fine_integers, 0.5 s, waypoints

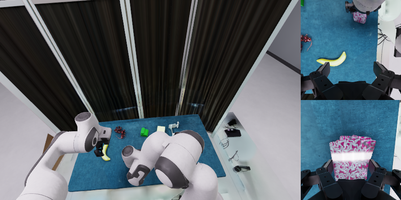R 277 80 40, 0 0 -100, -100 0 0, 69. L 330 246 312, -1 -1 -100, -100 2 1, 85. Camera -46 -65 1108, 70 -1 -71, -4 -100 -4
27656,7965,3981,22172,-22217,-3,6933,33024,24608,31227,21912,-22331,-84,8499

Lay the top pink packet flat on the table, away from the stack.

33816,1103,4293,22105,-22106,-161,5300,33024,24607,31227,21912,-22332,-84,8500
